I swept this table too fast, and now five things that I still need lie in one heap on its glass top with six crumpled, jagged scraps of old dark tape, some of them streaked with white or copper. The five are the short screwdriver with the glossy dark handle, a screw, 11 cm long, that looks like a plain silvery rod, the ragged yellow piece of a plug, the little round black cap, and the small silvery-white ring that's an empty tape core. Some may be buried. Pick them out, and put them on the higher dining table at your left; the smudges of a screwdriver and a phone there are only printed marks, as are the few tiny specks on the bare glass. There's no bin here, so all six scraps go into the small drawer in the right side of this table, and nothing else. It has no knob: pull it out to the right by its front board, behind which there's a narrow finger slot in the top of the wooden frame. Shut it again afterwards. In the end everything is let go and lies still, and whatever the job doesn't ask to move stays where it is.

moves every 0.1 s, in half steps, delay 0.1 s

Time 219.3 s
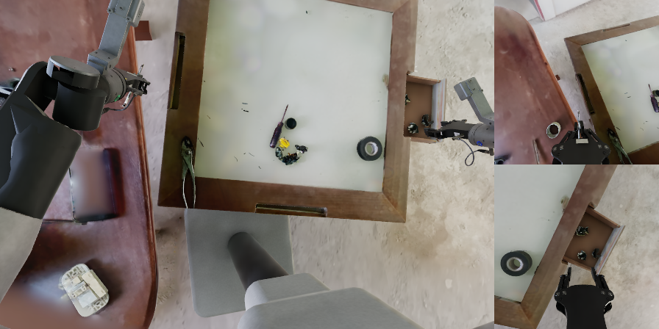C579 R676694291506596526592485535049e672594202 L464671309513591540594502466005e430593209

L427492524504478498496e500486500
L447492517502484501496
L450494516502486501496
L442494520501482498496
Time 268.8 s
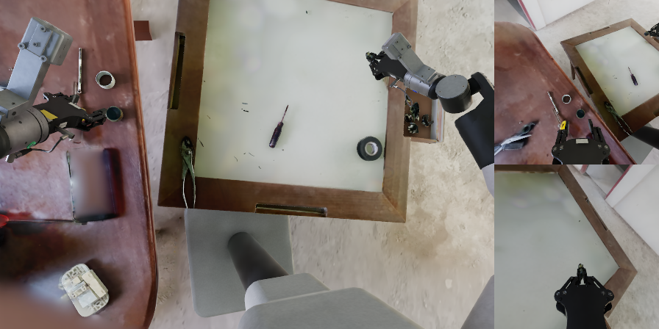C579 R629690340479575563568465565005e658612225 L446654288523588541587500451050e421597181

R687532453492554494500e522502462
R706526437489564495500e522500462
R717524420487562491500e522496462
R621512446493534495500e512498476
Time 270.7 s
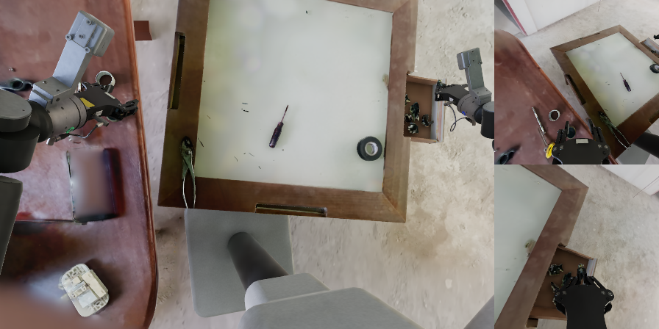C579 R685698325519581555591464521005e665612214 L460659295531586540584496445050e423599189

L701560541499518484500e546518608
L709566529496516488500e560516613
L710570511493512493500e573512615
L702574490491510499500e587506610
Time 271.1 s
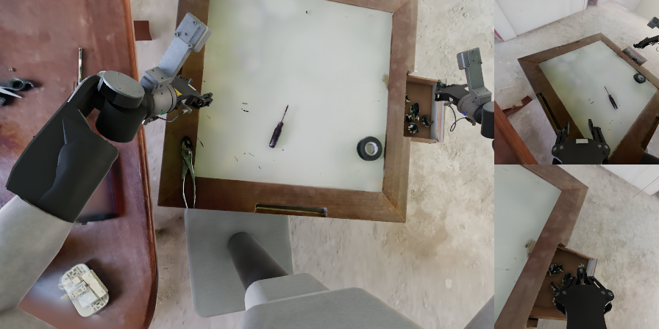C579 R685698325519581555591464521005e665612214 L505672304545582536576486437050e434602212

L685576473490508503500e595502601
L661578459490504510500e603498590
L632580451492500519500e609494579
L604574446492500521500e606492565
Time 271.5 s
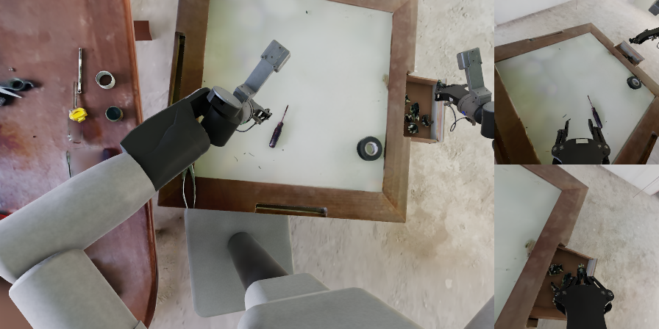C579 R685698325519581555591464521005e665612214 L540687299542586529576484436050e453603232

L576568448496500524500e601490551
L551558455497498525500e591490537
L532546461499498522500e576490527
L517532475502498518500e555492516
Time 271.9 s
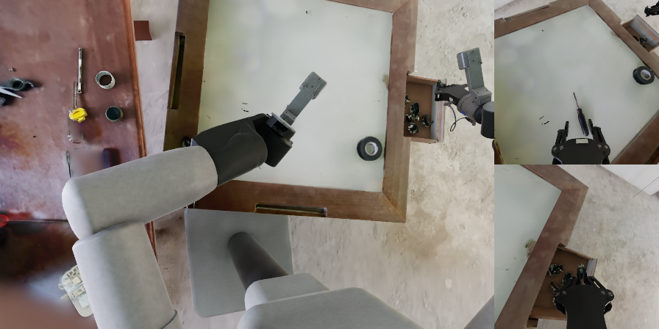C579 R685698325519581555591464521005e665612214 L555700288527593526579494438050e471601242

L506518485501500513500e533496509
L503506495e512498504
L498502503
L498502503
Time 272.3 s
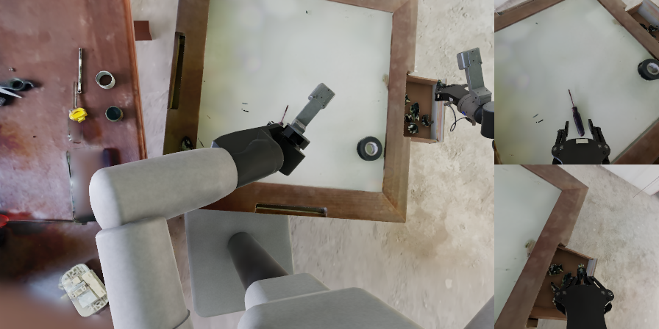C579 R685698325519581555591464521005e665612214 L557703285521594526579500438050e478600244

hold
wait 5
R502516501501500498490 L500510500
R502534504 L500518500
R502550501 L501524498
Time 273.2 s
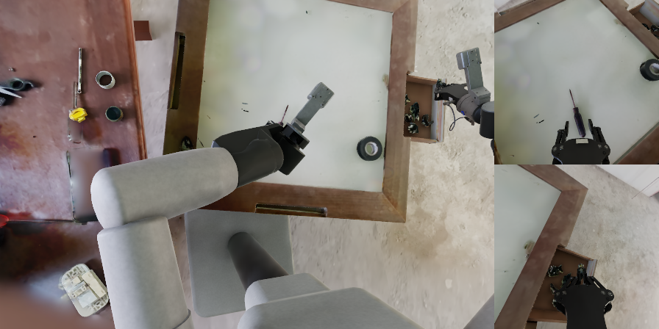C579 R685699326520580556591464520005e664613215 L556705286521594527579500439050e479601244

R502552501 L501526498
R503552500 L501522498
R503552500 L501516498
R503552500 L502512501e496522495
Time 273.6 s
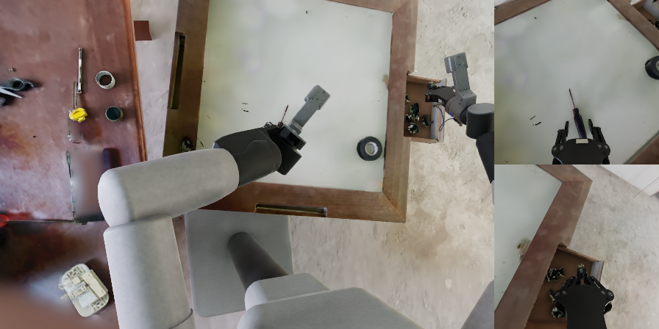C579 R685708327520580556591464520005e660618219 L556709286520594527579500439050e480604244

R502552501 L502512501e493524495
R502552501 L501512498
R502552501 L500512500
R501534498499500502515 L503506500501500498460
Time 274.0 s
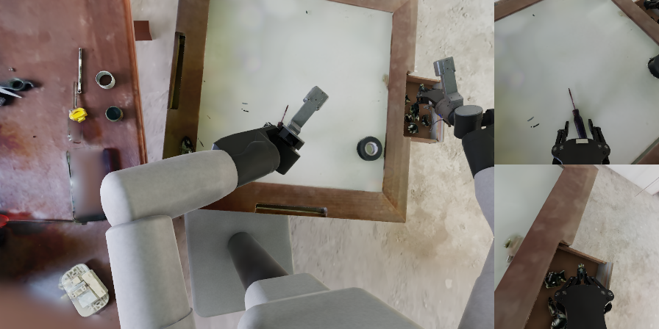C579 R686718328519580556591464520005e655623223 L556711286520594527579500439050e479607243

R502514497499500502515 L501502498501500498460
R505502496498500499511 L500502497500500500465
L498502499500500500479
L501502498500500500479
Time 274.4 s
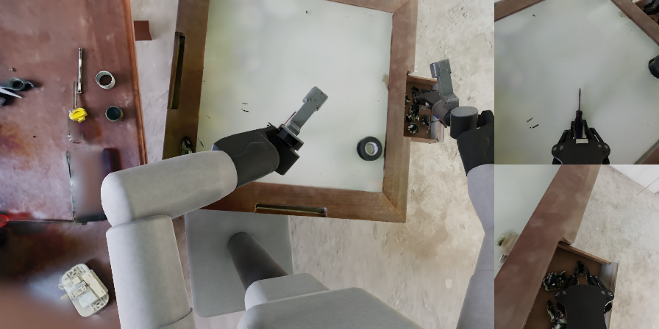C579 R686721328519581556591465520019e653625225 L557712286521594527579500439022e479607243

L501502498500500500479
hold
R501476496 L500486497
R500450493 L500470497
R501420491 L500442503
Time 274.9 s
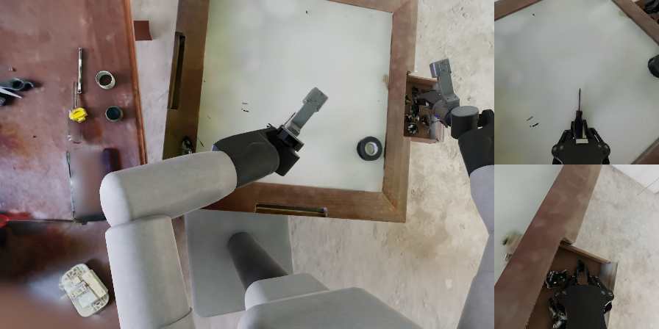C579 R685718327519581555591464521019e655623223 L556711285521594527579500439022e479606243

R500402490 L501426506
R519426477503506507493 L486426500501508498490
R536458462502512514493 L468432490501516498490
R544482455498514513500 L462442491502514501490
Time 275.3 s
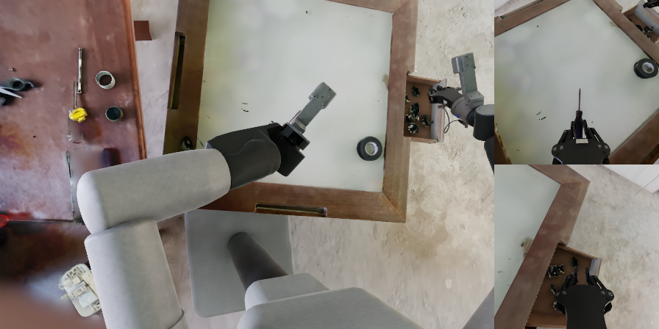C579 R686704325518581556592466519016e663615216 L555700284522594526578500437022e475600243

R545494453497514515500 L459446488502516501490
R546502452497514518500 L454448482501520498490
R552506451500516514500 L450452484501518498490
R553506452500516514500 L449454482500518500490
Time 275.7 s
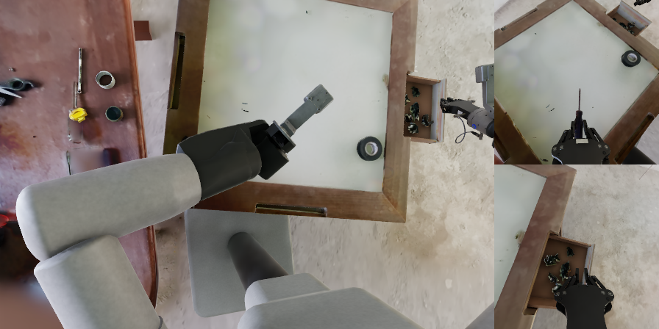C579 R695702314513584553597479509012e667611209 L546688280525594523568500426022e462591238

R549508451499514516500 L451454483502518501490
R549504454498514513500 L454456485502514501490
R533502470497510508500 L471470489500508500490
R527502475498508506500 L488486499
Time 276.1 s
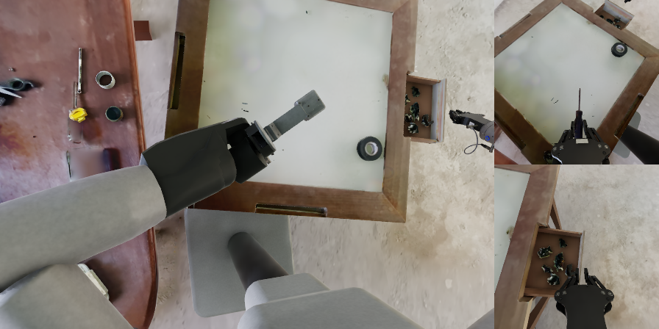C579 R703703306509586551599490500012e669609206 L537680276528594520558500419022e453584233

R523502477500508510500 L497496500
R527502475500508507500
R524500480499506504500
R519500484499504504500
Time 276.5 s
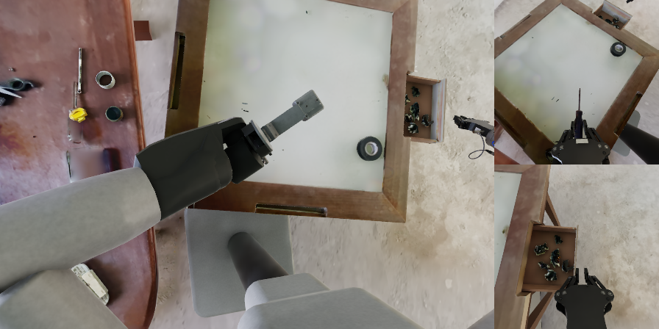C579 R707704302506586550600495495012e669609205 L536679276528594519558500419022e451584232

R516500487499506504500
R516500487500506503500
R514502488500504503500
R515500486499504504500
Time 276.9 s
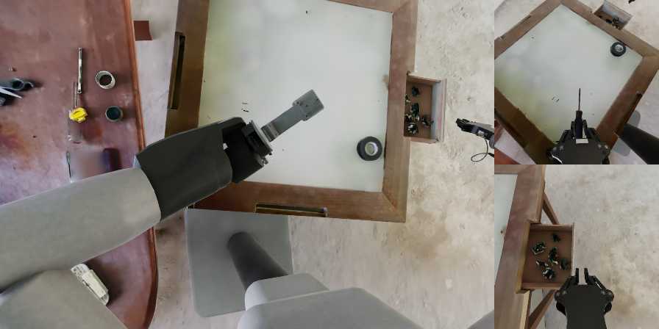C579 R709704300505587550600498492012e669609205 L536679276528594520558500419022e451583232

R511500491
R506500495
hold
hold
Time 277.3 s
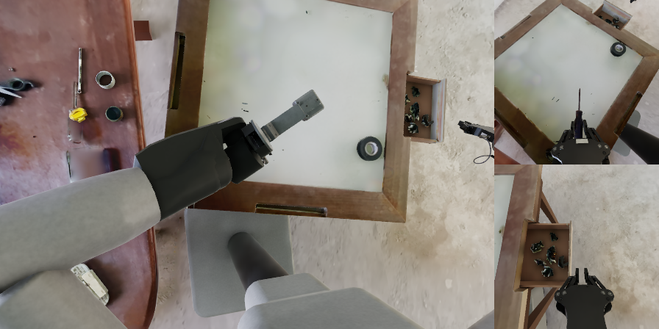C579 R711704298505587549600500491012e670609205 L536679276528594520558500418022e451583232

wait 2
L495500507e500500500
L483502527500492503490e500502500
L461504556499480504490e502502501
L445506579499472504490e503504502
L425506596499464504490e503504502
